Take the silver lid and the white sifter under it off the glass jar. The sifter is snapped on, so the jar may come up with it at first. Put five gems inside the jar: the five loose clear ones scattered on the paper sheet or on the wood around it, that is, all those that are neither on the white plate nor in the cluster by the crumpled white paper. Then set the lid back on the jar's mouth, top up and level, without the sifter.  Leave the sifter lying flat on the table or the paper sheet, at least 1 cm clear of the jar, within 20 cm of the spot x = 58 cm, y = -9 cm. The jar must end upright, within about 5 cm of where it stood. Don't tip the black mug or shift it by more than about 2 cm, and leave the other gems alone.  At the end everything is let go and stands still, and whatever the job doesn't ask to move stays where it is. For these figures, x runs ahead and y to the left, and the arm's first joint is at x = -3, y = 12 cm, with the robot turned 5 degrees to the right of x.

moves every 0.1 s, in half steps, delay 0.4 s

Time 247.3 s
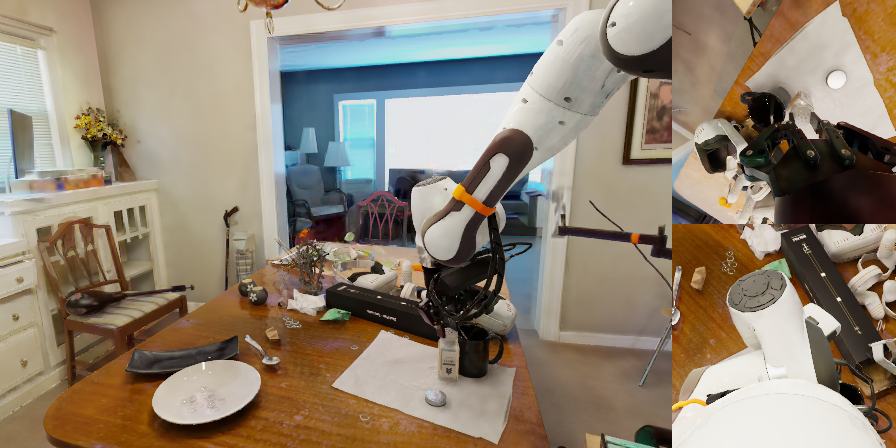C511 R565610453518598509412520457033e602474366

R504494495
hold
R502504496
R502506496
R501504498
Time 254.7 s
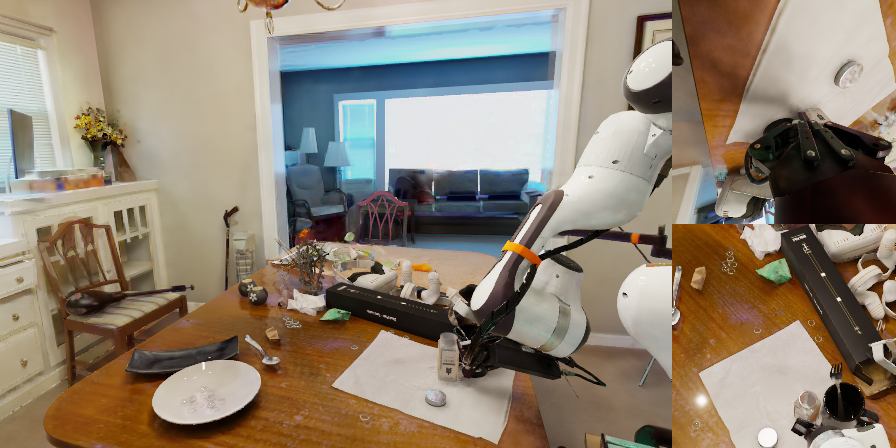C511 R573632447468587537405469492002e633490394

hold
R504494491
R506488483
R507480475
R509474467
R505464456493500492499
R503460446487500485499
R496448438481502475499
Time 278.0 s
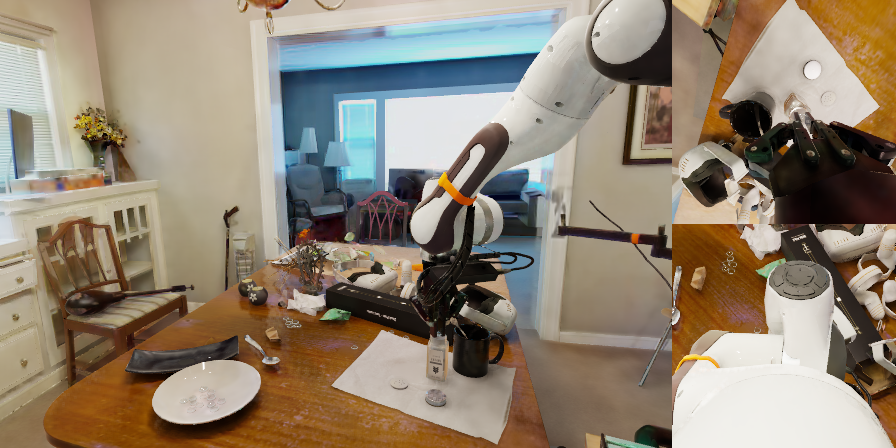C511 R559611453500600499403500478015e600475368

R502498496
R502498496
R502498496
R502498496
R502498496
R502498496
R504498497
R504498497
R504498497
R504500497
R504500497
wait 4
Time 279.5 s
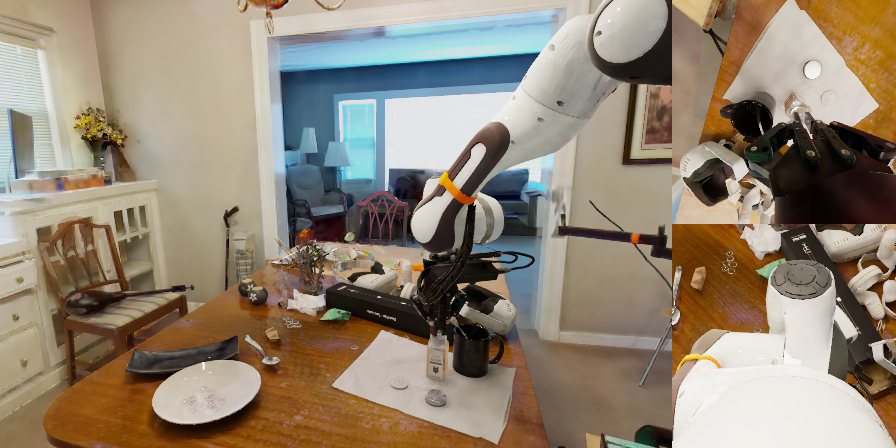C511 R559610454500600499403500478015e600475368

hold
R499500502502500501517
R499500502502500501517
R499502502502500501517
R499502502502500501508
R499490502502500501506
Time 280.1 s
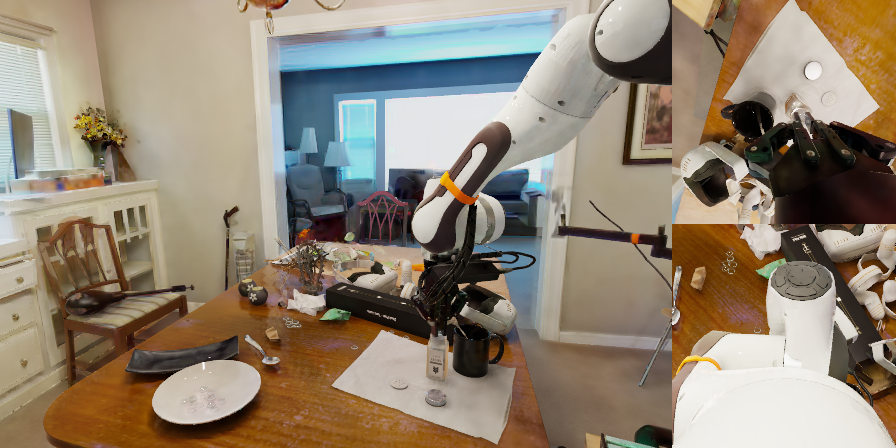C511 R559610453500600499403500478015e600475368

R499476502502500501506
R491468509
R483464512
R461474526
R440484543
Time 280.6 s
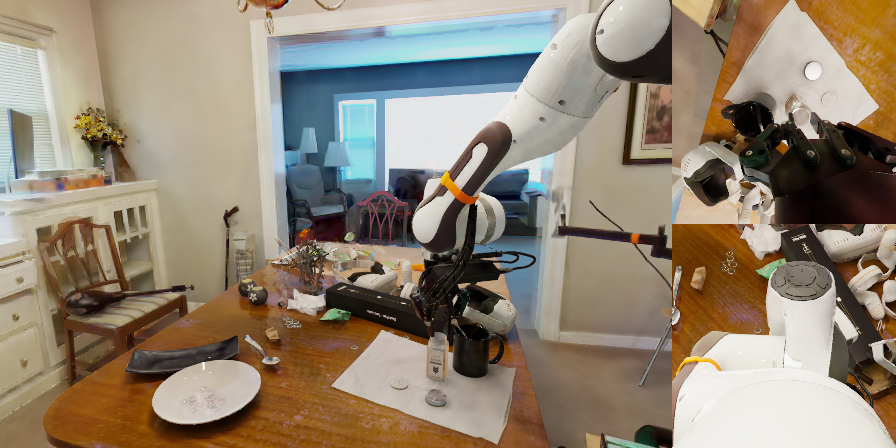C511 R559610453500600500403500477037e601474367

R435494544
R423512552495504497500
R414528557495506497500
R404538563495506497500
R418538552494506499500
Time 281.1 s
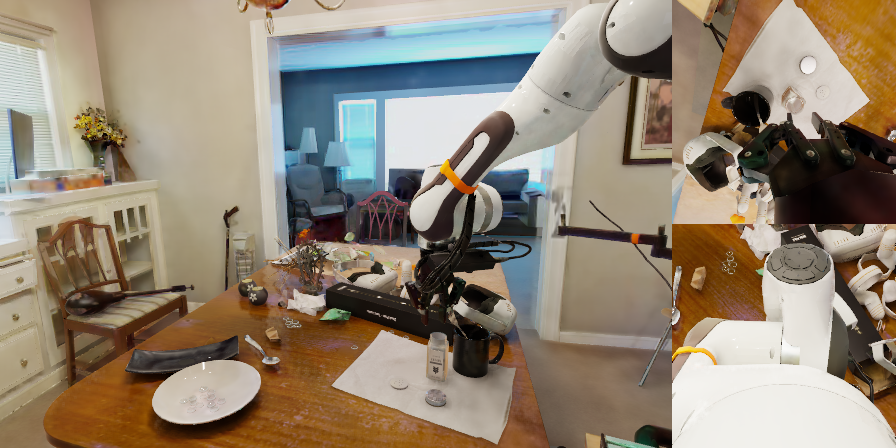C511 R556604456499600502403499476039e601474366

R418548552494508499500
R418556552494508499500
R412562556494508499500
R424554544494506499500
R423560546494506499500
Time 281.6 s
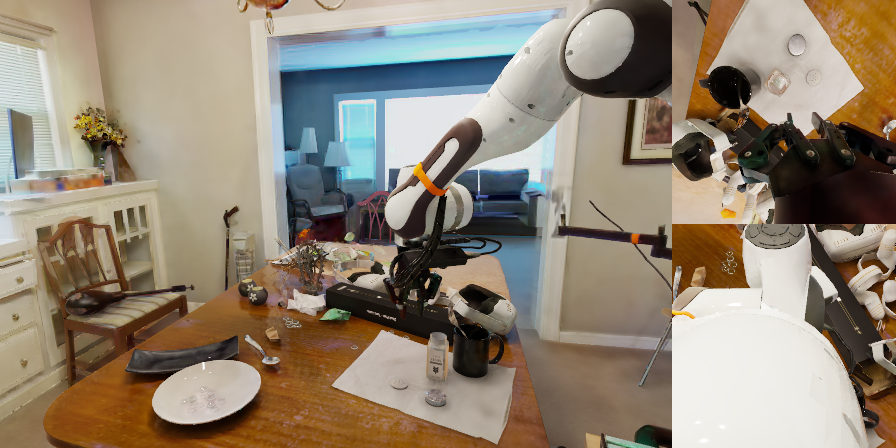C511 R545605465500600502403500474039e594478373

R421562547496508500500
R412568551495508502500
R425560542495508502500
R422564543496506500500
R421566547496506500500
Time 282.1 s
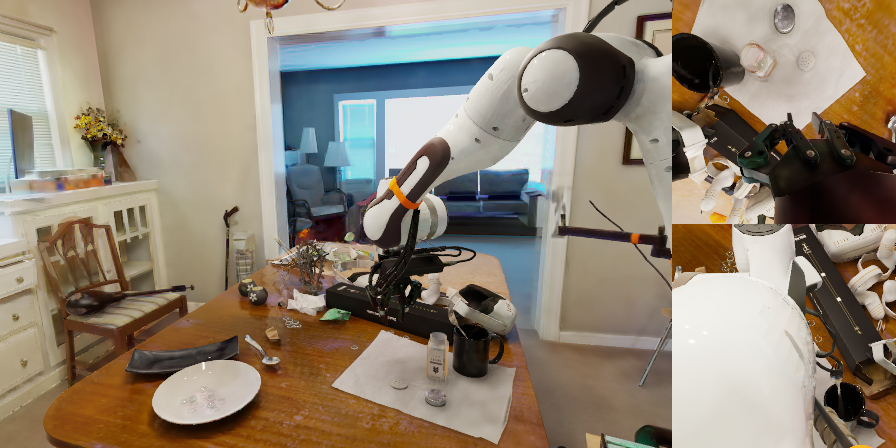C511 R535612472500600502403501474039e585486382

R413568548496508500500
R426560540493508501500
R430562536493508501500
R436560532495506502500
R441558527495506502500
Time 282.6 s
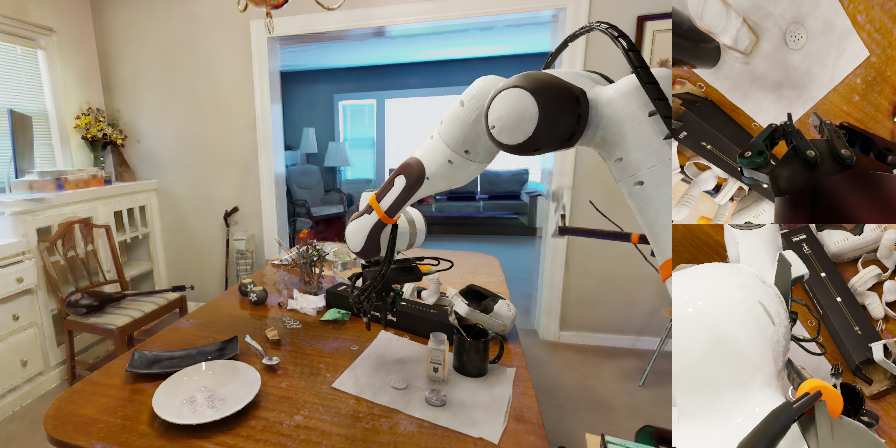C511 R525620480500600502403501475039e578495389

R448552522495506502500
R456550513495508502500
R465548508495508502500
R471546502495508502500
R474544499495506502500
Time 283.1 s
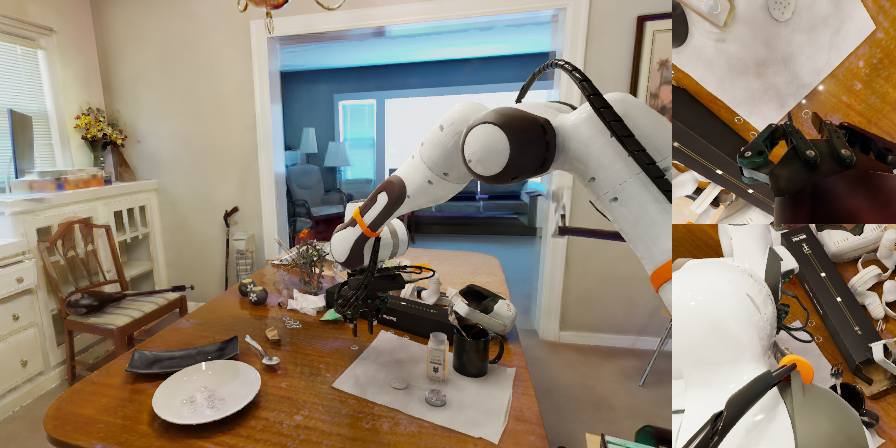C511 R517627486501600502403501475039e572504394

R474540499494506504500
R474540499494506504500
R474540499496506505500
R476538500496506505500
R476534500496506505500
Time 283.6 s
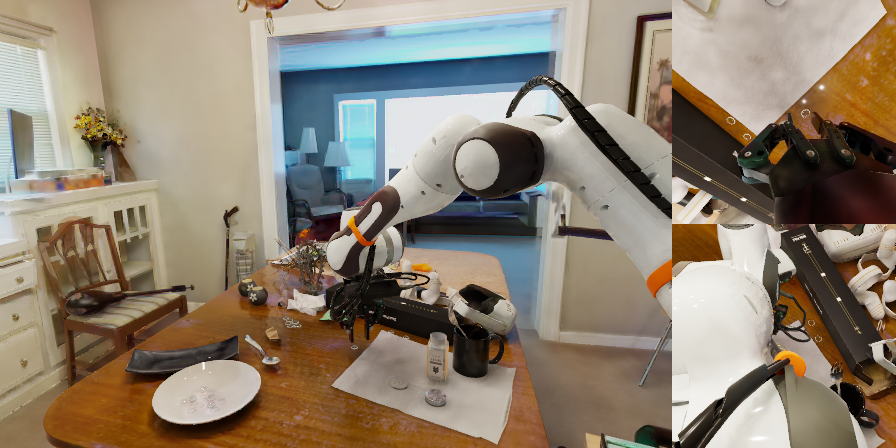C511 R516632487502600502403502475039e570508397

R475530501496506505500
R474526503497506505500
R475524501497506505500
R475524501497506505500
R475524501497506505500
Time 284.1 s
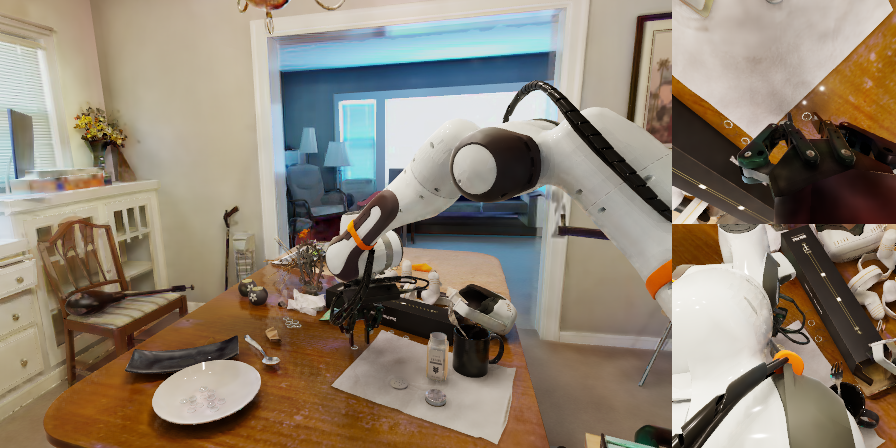C511 R516634487502600501403502475039e570510397

R479524503498504504500
R485518504
R491510505
R496502503
hold
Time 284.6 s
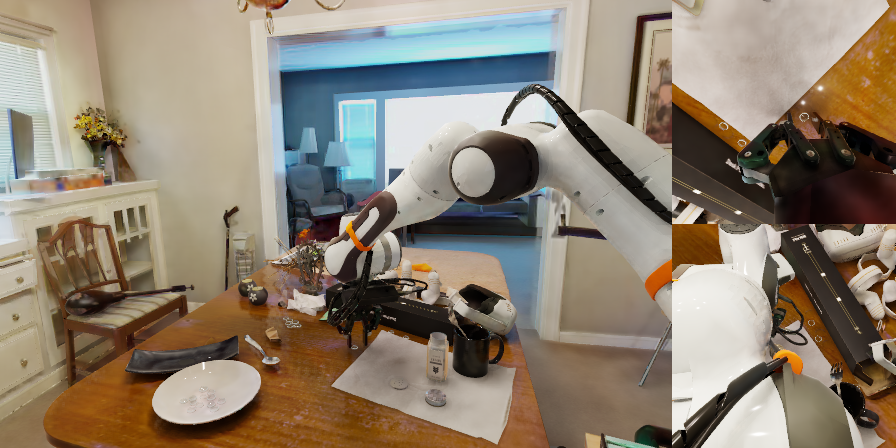C511 R514636486500600500403500476039e569511398

hold
R502498496
R502498496
R502498496
R502498496
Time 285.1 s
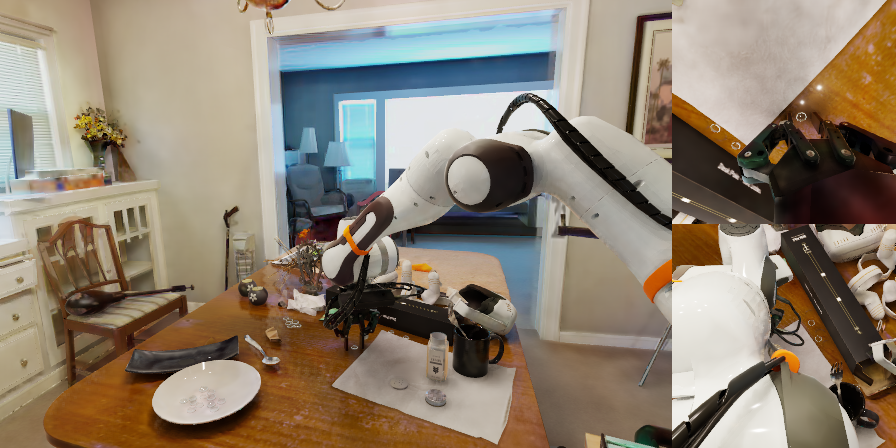C511 R512638487500600500403500477039e568514399

R502498496
R502498496
R502498496
R504498497
R504498497
R504498497
R504498497
R504498497
R504498497
R504498497500500500462
R504498497500500500462
R502498496498500499466
R502500496498500499476
R502500496498500499485
R501500498498500499486
R501500498498500499486
hold
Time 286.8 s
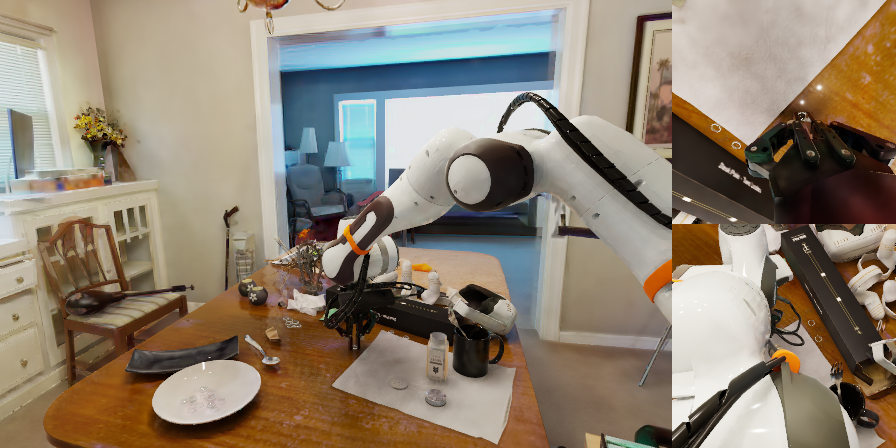C511 R512637487500600500403500477015e569513399

hold
hold
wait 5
R499488502502502501490
R499474502502504501490
R505440498502510501490
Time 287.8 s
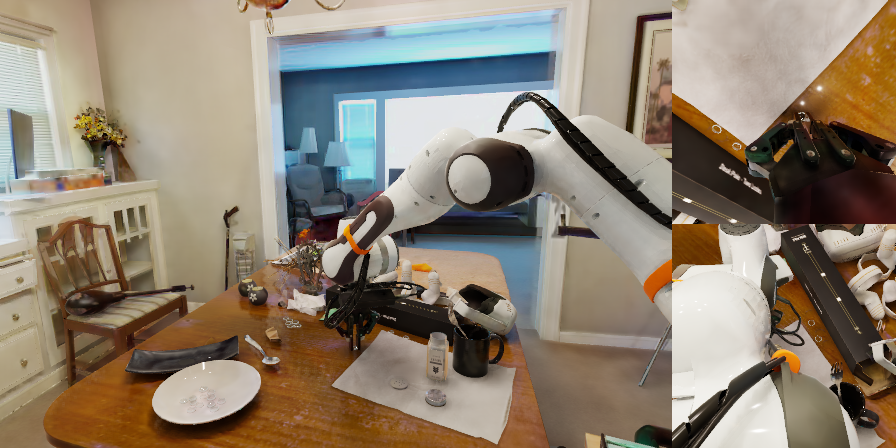C511 R513637487500600499403500477015e569513399

R512408493500514500490
R541386473501520498490
R569380453501524498490
R586400439501522498490
R593422429501520498490
R592440426504518497490
R567462441504512497490
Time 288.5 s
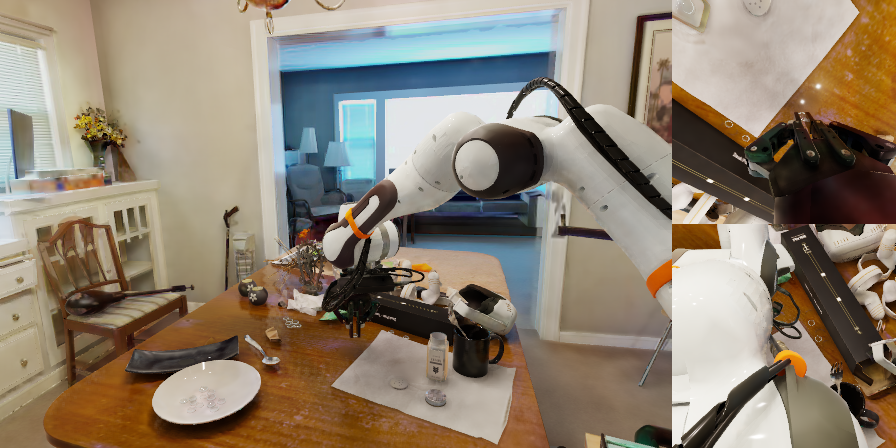C511 R514626486499600499401499485015e571507396

R565466447505512498490
R565464451507512499490
R574460451508514497490
R560466462510510498490
R563466459509510500490
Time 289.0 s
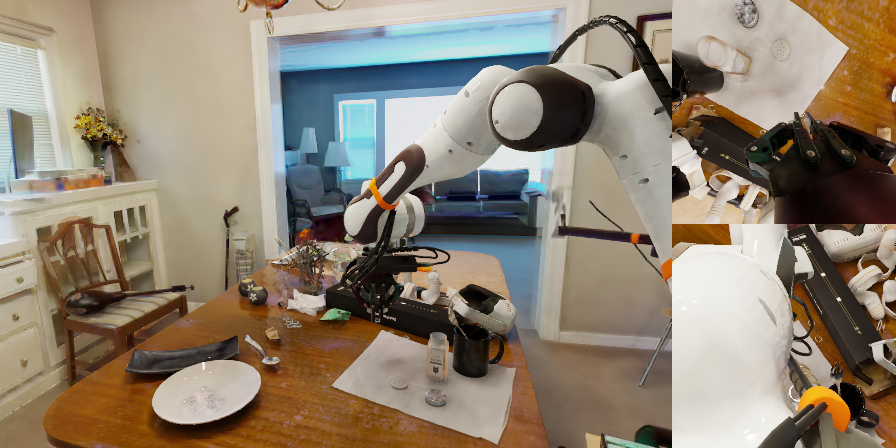C511 R527613476499600496400499496015e580491386

R568470455509512500490
R577470450509514500490
R560476462509510500490
R562480458509510500490
R562486456509510500490
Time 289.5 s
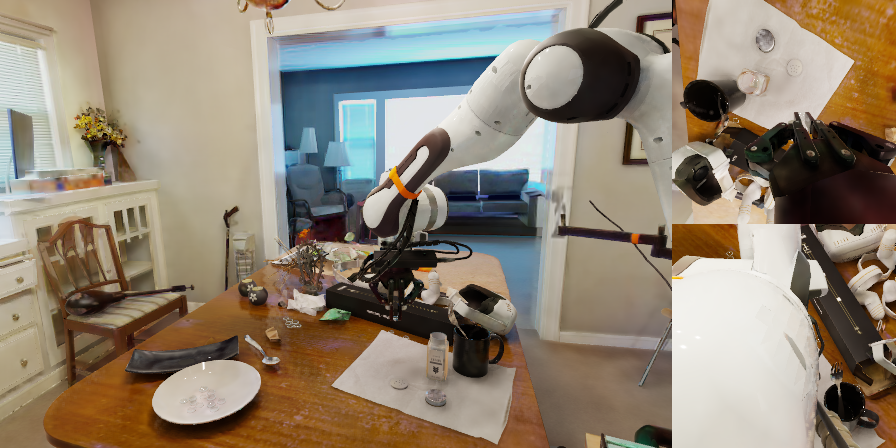C511 R538608468500600496400500504015e587483379

R564490457509510500490
R555490464509508500490
R542498471508508502490
R532506480508508502490
R527512486508508502490
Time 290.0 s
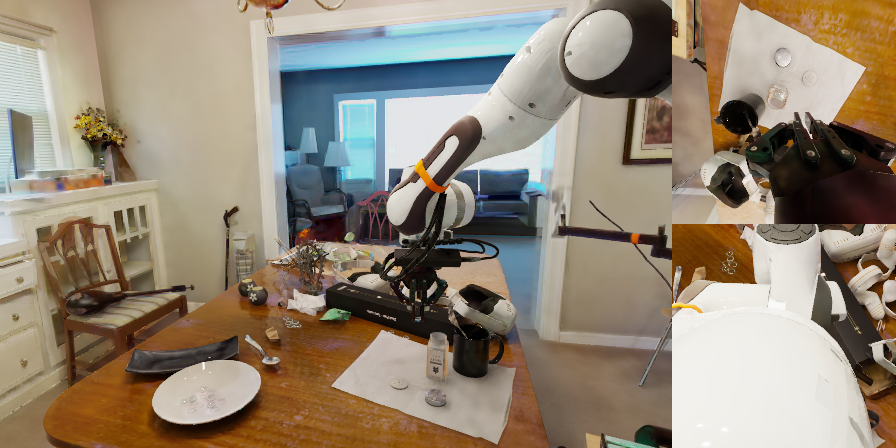C511 R550605460500600496401501511015e595477372

R524512491509506500490
R520508496509506500490
R513508501509504500490
R508508506509504500490
R505510509509502500490
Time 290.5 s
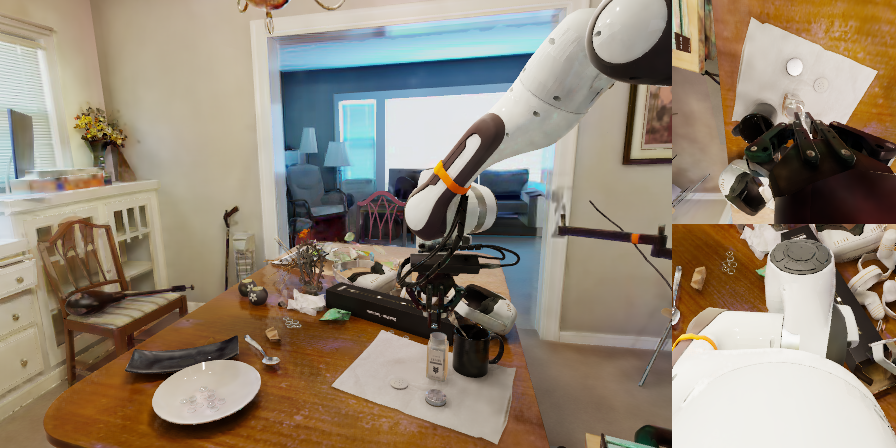C511 R557607454500600496401501517015e600475368

R504512511509502500490
R503510512509502500490
R503508512506502501490
R500504513506502501490
R499504515506500501490
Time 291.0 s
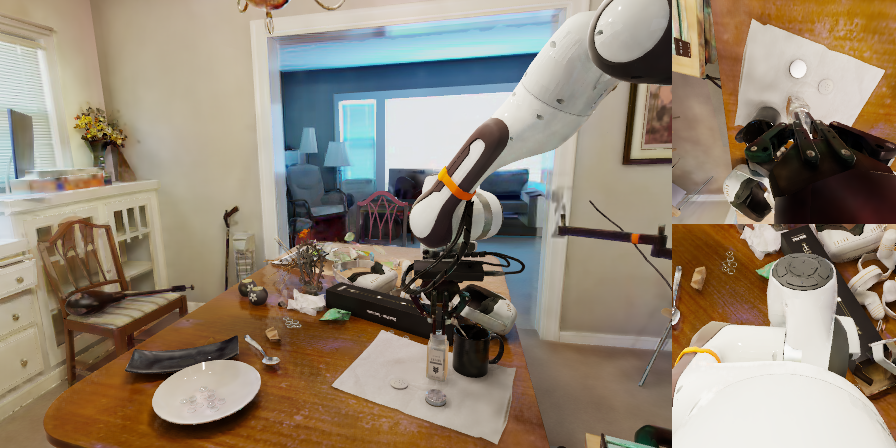C511 R559609453500600496402501519015e600475367

R499502515506500501490
R499502515506500501490
R500504513506500501490
R500504509
R500504504
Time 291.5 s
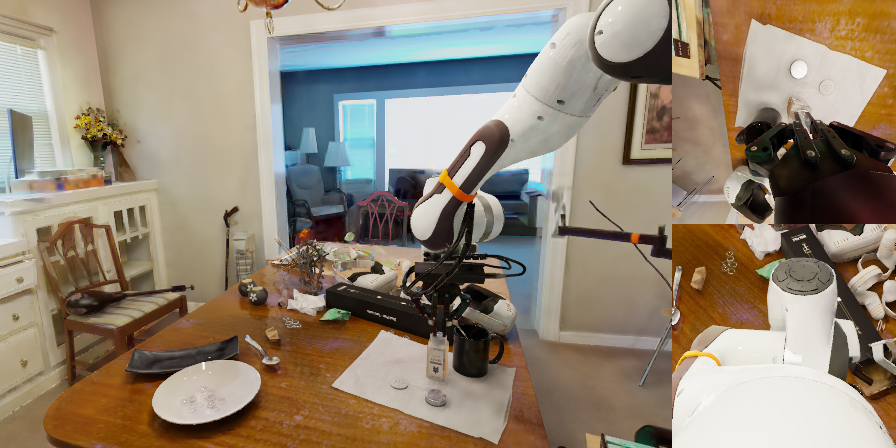C511 R559610452500600497402501520015e600475367

hold
hold
hold
hold
R500500500501500498518
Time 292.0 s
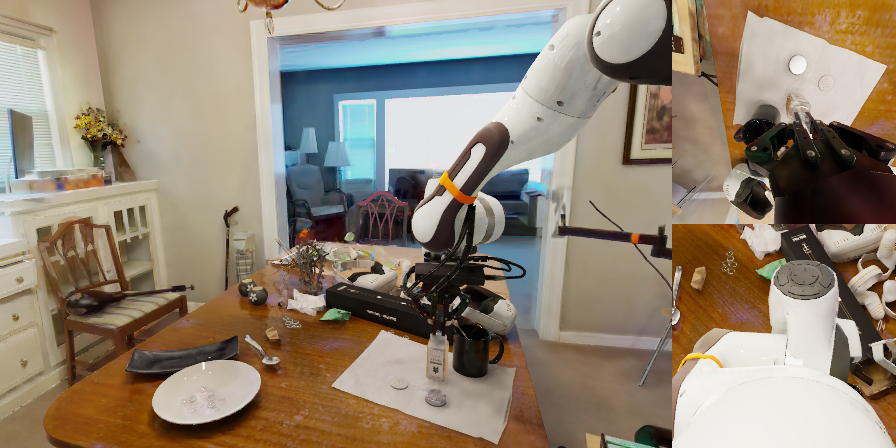C511 R559610454499600500402499520015e600475368

R500500500501500498518
R500500500500502500517
R500500500500502500508
R500488500500502500506
R500476500500500500506
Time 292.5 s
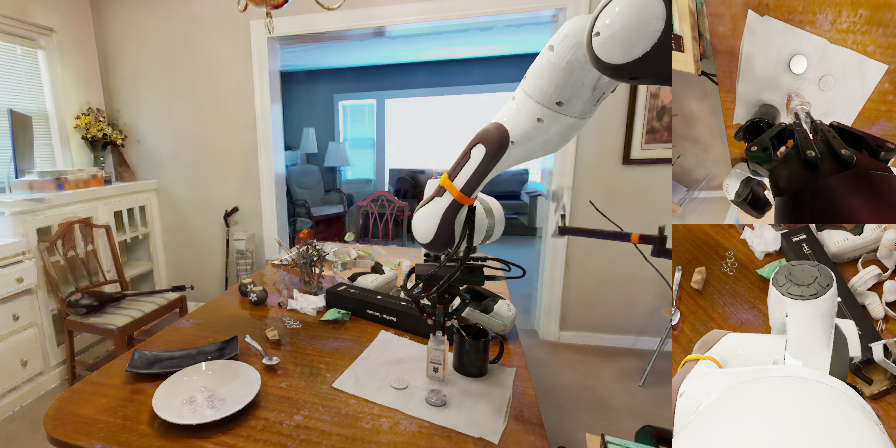C511 R559611454500600500402500520020e600475368

R498452504500504500500
R497428507500508500500
R486430529500512500500
R479442550498514499500
R472466569498514499500
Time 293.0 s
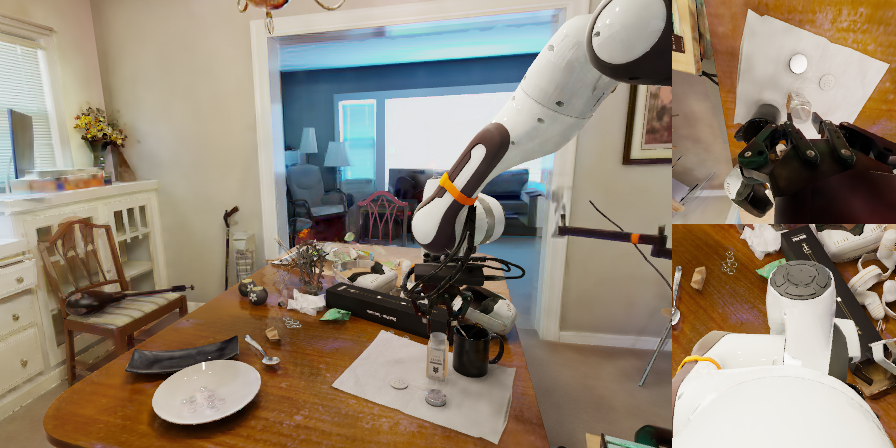C511 R559610454500600501402500520039e600475367

R468488582496514498500
R464506591495514497500
R459524596495516497500
R458534599495516497500
R456540599494518499500
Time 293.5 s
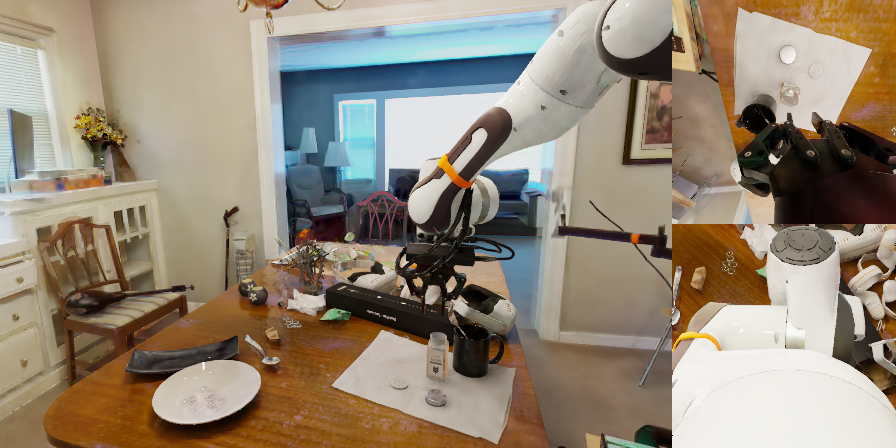C511 R557601462500600504404499527039e600475367

R468532573494514499500
R469534571493514501500
R466536572495514502500
R462540581495514502500
R468532564494512504500
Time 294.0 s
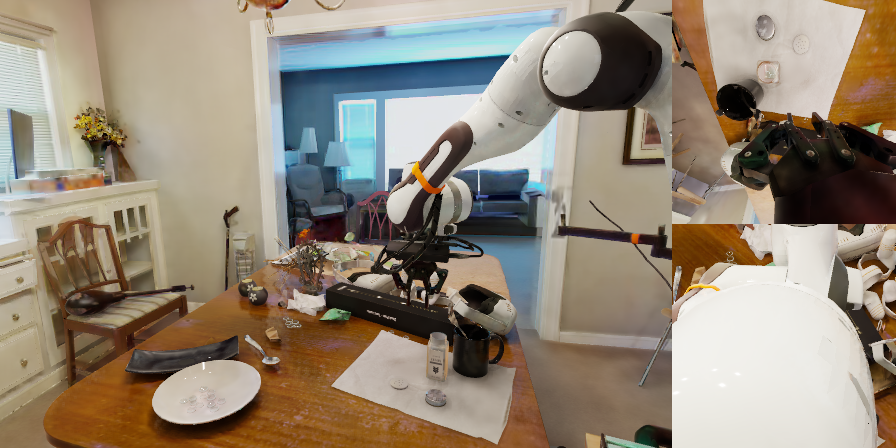C511 R551604478502600505407500536039e591481377

R465538565494512504500
R462540571494514504500
R456544579494514504500
R462536562494512504500
R463548560493512506500
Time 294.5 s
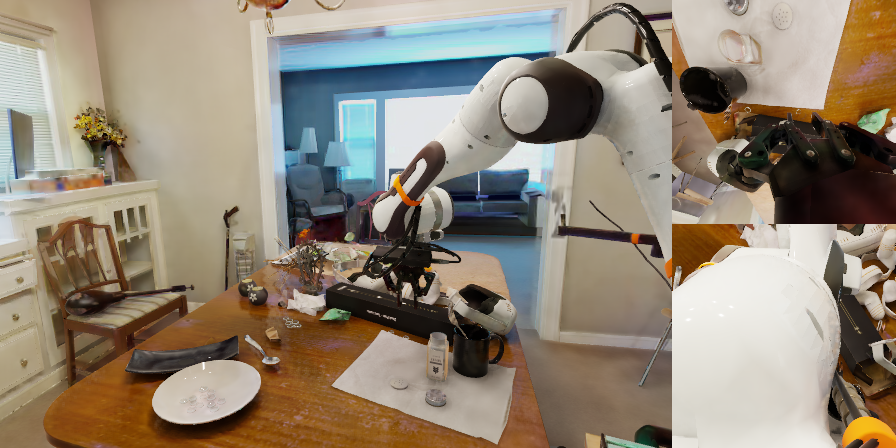C511 R547610490503600506410500543039e583490386

R463560560493514506500
R466560557493516506500
R472568544493514506500
R477570531493512506500
R480564519493512506500
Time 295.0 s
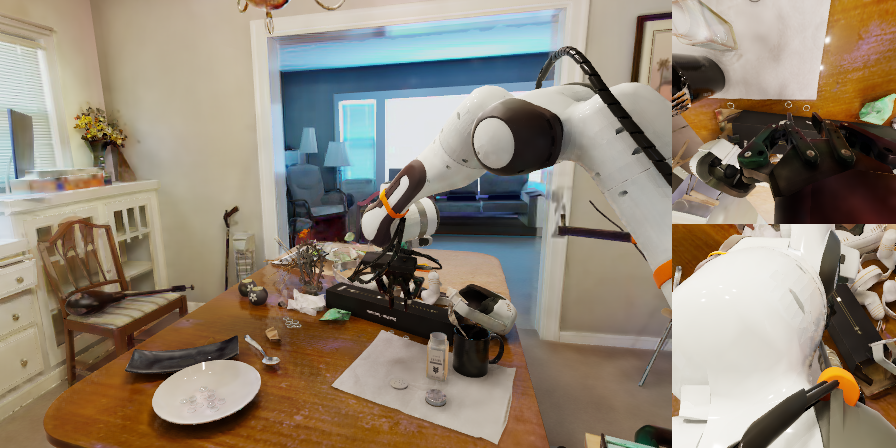C511 R543617501505600507413501549039e577500394

R481554513494510508500
R481540511494508508500
R484532510496506509500
R484526510496506509500
R484526510498506510500
